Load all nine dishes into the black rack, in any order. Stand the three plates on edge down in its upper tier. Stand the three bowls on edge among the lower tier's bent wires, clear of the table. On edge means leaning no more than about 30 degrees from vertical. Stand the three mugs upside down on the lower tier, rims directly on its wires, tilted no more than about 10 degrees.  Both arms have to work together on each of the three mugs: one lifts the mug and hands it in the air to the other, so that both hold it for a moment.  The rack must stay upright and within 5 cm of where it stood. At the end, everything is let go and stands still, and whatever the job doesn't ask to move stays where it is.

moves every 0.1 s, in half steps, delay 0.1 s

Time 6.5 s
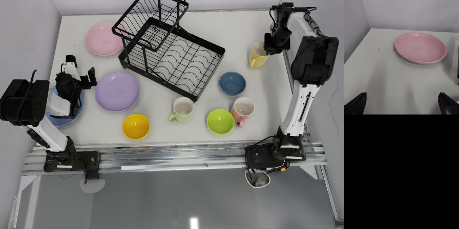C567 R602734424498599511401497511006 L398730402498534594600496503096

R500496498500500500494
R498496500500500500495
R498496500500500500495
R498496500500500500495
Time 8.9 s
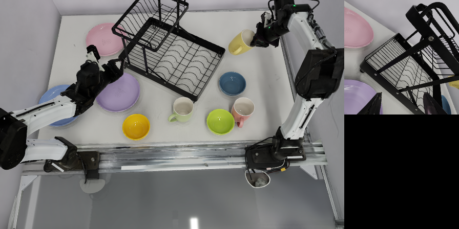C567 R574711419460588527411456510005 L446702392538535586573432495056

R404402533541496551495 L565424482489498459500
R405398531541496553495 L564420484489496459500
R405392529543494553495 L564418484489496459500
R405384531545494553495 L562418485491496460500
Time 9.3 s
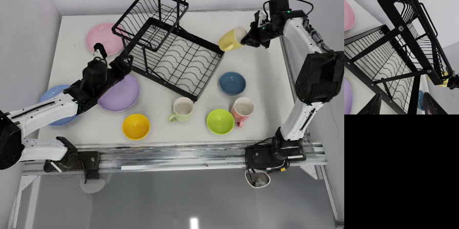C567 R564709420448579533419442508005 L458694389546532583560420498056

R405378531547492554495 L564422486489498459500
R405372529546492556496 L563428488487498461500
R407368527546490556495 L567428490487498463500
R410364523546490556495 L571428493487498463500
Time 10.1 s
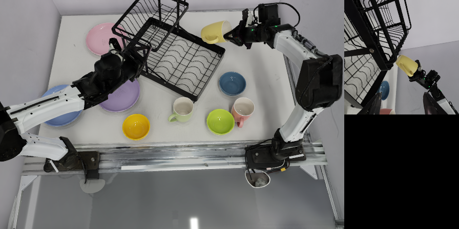C567 R546703422428555543440420501005 L477678385557525579533406506056

R433364508547486544495 L554442504493498472500
R432358505548486546495 L557442509492498470500
R446366504545488539495 L547450509492498476500
R441360501547488544495 L557446509493500474500
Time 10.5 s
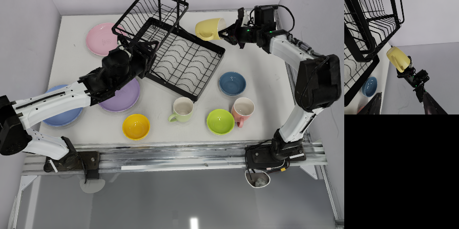C567 R539700423422544544450414497005 L486672385560521577522403510056

R453364501544488537495 L535454507494498478500
R448358496547488542495 L552448516495498475500
R445358491549488542495 L557452521494498477500
R441360487549488542495 L562452526494500477500
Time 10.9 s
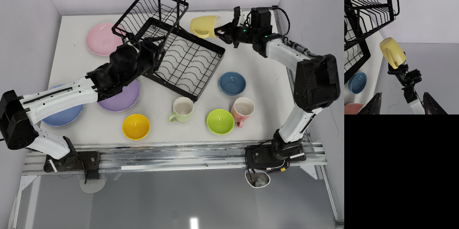C567 R534696423417533545459409492005 L493668387562519576514402513056

R446362486547488542495 L557454523496500477500
R456362487548490538495 L545460523497500481500
R465370489546492535495 L537462519499500484500
R473380491543492531495 L531464520503500486500
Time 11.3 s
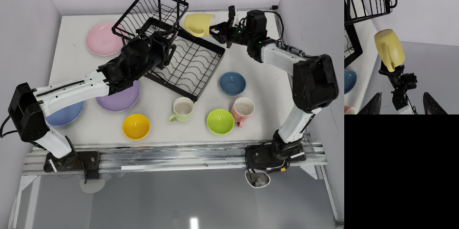C567 R527691421413521545469406486005 L500667391563518576508402516056

R475388491539494528495 L525468517502500488500
R477394492538494526495 L522470514502500490500
R480400490538494526495 L522466514504500489500
R481406490536496523495 L519464516504500489500
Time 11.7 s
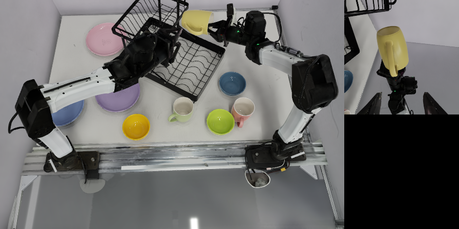C567 R525687420412515545475405482005 L503667393563517576507402517056

R483408493534496523495 L519468516504500491500
R485412493535496521495 L516466513504500491500
R489414496533498519495 L513466509504502491500
R492420498531498518495 L507468503504502491500
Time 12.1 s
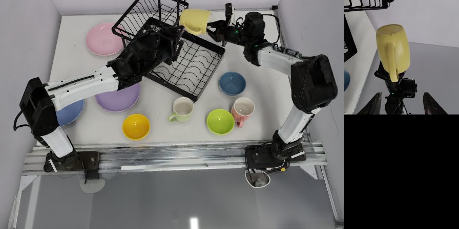C567 R523685419411511544478404480005 L505667394563517576506402517056

R494424499530498516495 L506468503504500491500
R494426499530498516495 L506468503504500491500
R494426499530498514495 L506468503504500491500
R494428499530498514495 L506472503503500493500
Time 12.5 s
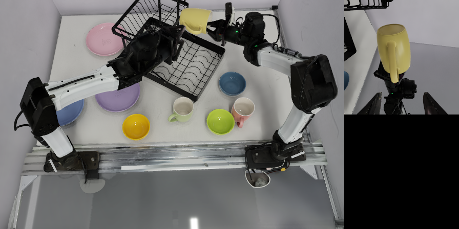C567 R523684419411509544480404479005 L506665394563516576505402517056

R496434499528498514495 L504480503503500494500
R498440500524500511495 L502492502
R500448500520500510495
R500460500517500507495
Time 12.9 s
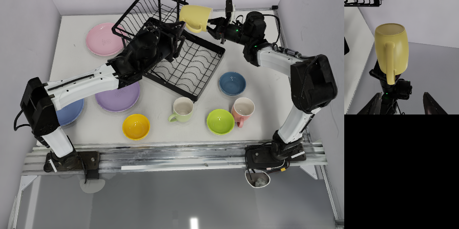C567 R522680419410503544483405473005 L506663395564513576502401515056

R500468500513500505495
R500476500507500503495
R500484502
R502490502
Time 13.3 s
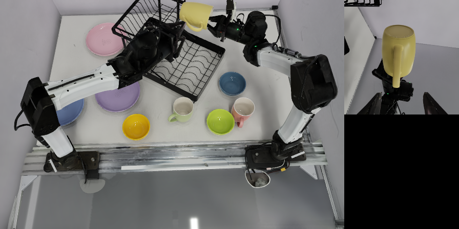C567 R522677419410499544485406468005 L506663395564513576502401515056

R502492502
R502494502
hold
hold
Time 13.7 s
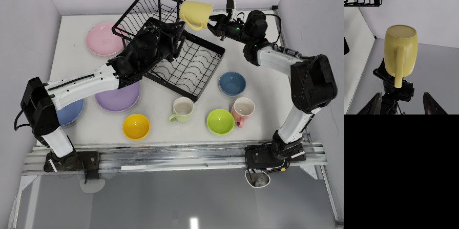C567 R522676419410498544486407467005 L506663395564513576502401515056

hold
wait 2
L511508504504496503500
L523514508509492506500
L533518517513490507500
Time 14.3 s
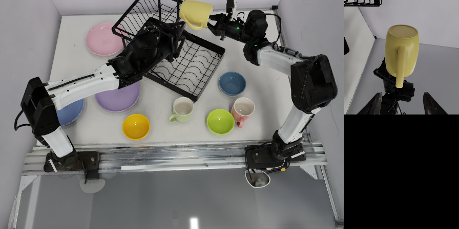C567 R522676419410498544486407467005 L507664395563513576502401515056

L537516519515486509500
L532502522513490507500
L524488523512492502500
L516480523510494500500
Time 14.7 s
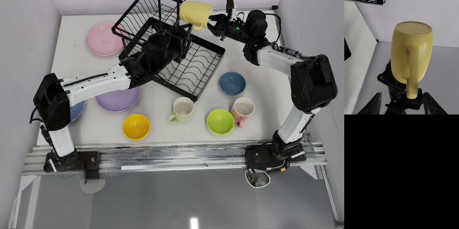C567 R522676419410499544486406468005 L513668399561513578505401512056

L507482516508494500500
L506490513508494502500
L505494515506494503500
L507494518506494503500
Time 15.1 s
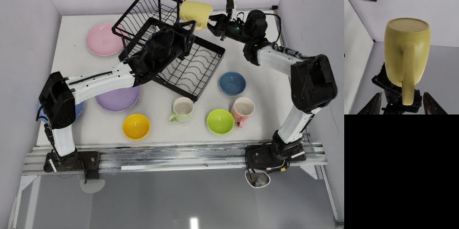C567 R522676419410499544486406468005 L515667400561511579504401510056

L503494517506496503500
L501498516503496505500
L501498518503496505500
L499496518503496505480
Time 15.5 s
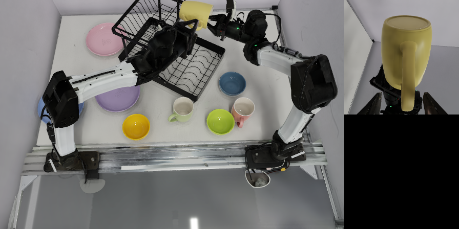C567 R522676419410499544486406468005 L517666402561510579503401510056

L495502513503496505480
L494506511503496507486
L494504509503496507500
L494504509501496506500
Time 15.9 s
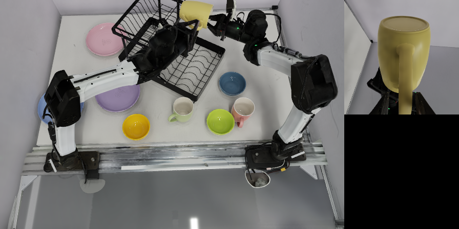C567 R522676419410499544486406468005 L517666402561509579503400509036

L495504507501496506500
L493502507501496504488
L493504507501496504488
L493506505499496504492
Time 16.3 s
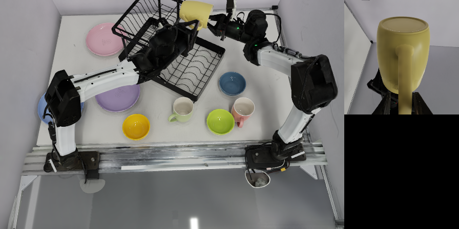C567 R522676419410499544486406468005 L517666403560509579504400508025

L495504503
L498504502
hold
L500498498500500500475
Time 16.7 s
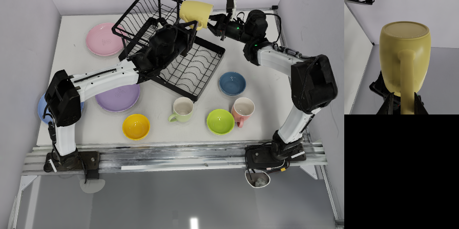C567 R522676419410499544486406468005 L517667404559510580506401509025

L502498498500500498475
L502504498500502500487
L500508498500502502489
L500508498500502502489
L502508498500502502489
L500508498
L500506498
L500508498
L500506498
L500506500
L500506500
L500506500
L500506500
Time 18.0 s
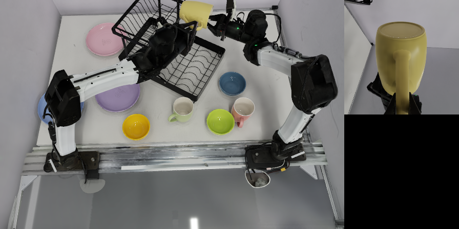C567 R522676419410499544485406468005 L517666404559509580505400508013

L500506500
L500506500
L500506500
L500506500
L500506500
L500506500
L500506500
R500500500500500500530 L500506500
R500500500500500500530 L500506500
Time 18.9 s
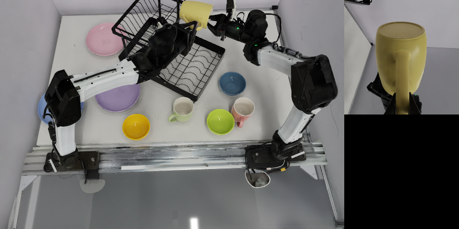C567 R522676419410499544486406468009 L517666404559509580505400508013

R500502500500500498525 L500504500
R500510500 L500488500
R500510500 L500488500
R500510500 L500488500
R520510492 L500488500
R540510481 L500488500
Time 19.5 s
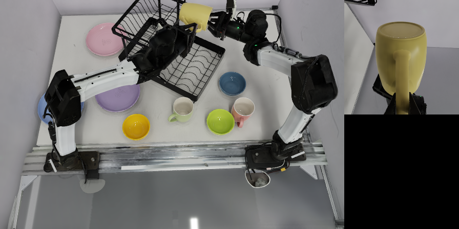C567 R522675419410498543487406468034 L516668404559511580507401509013

R555512470 L500488500
R568512466 L500488500
R573516461498502491500 L493488507501492496490
R572522455494500487500 L486488511502488498490
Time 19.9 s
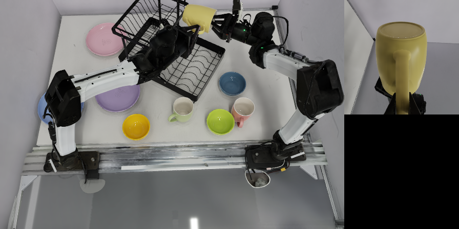C567 R530674415411498545485406468035 L519668401563511577506401509013

R567538439486500477500 L483490515502488498490
R561554426478498467500 L483492515502488500490
R549596424462500456500 L493476507505496493490
R531634453451502460500 L507448493511504484490
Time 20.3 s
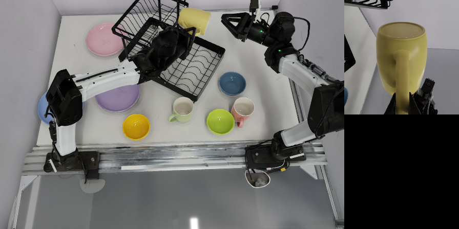C567 R540662405412499548478412457035 L515675405555520581514402515013

R516654481445500467500 L515432485514508480490
R508650500447500478500 L515432485514510480490
R519650483445504469500 L515434485512508480490
R529648465442508460500 L522456490512508492490
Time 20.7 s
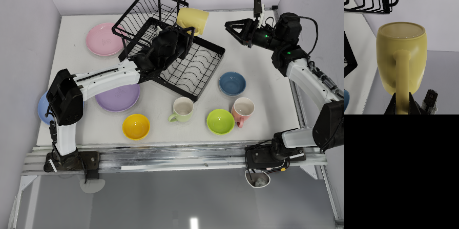C567 R541668401412511547470412464035 L515674406555518582512402513013

R539652446438510450500 L529480497511506504490
R545642433439512446507 L540510506512506523490
R546636427440510442507 L549544511513504537490
R547638424438510441505 L555590519508502552490
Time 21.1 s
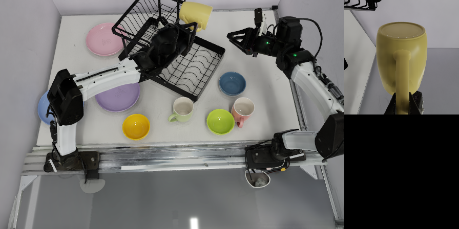C567 R546676395420533550452415477041 L518667406557512581514401505013

R538628438444506453500 L540602516503498547490
R538628432442506452500 L535616517500496553490
R543624427442504450500 L525612517502494555490
R549620416441504444500 L524602523507492560490
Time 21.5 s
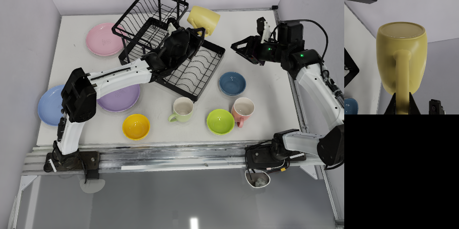C567 R551683388430553548436424490041 L525681408554522581535406502013

R555614407440504442500 L518606524508490563490
R560612401438504439500 L510614520508490567490
R564612398438504439500 L497622518507486569490
R569612397436504439500 L488620518507484571490
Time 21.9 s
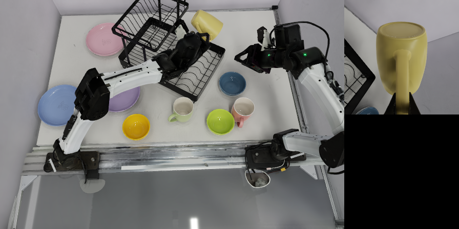C567 R556689380444572542421438501041 L529692411547529583556417497013

R571608395438504439500 L475614516507482571490
R573600394438504439500 L467606514509480569490
R573596396440504442500 L453598511511478569490
R573592398442504442500 L447590510512474567490
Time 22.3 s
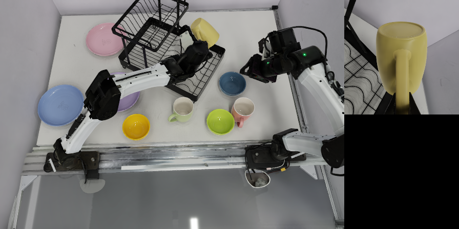C567 R562696370462587531410457510041 L527705413534536587577436497013

R572592402443504444500 L439584511513472568490
R569594405443504444500 L435582512513470568490
R569600407443506446500 L425580518513468568490
R567610407443506448500 L416582523513468570490
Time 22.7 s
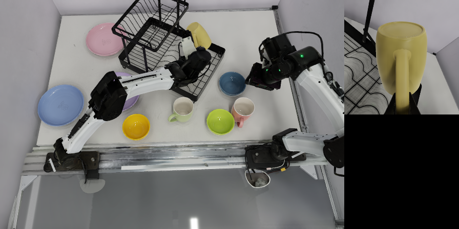C567 R568701364477594524404473512041 L522713415518536591590457499013

R561610416446506455500 L410582534512468565490
R553598427452506462500 L411576538511468559490
R543584437457506469500 L412572542511470551490
R538572442462506474500 L419564538508472542490
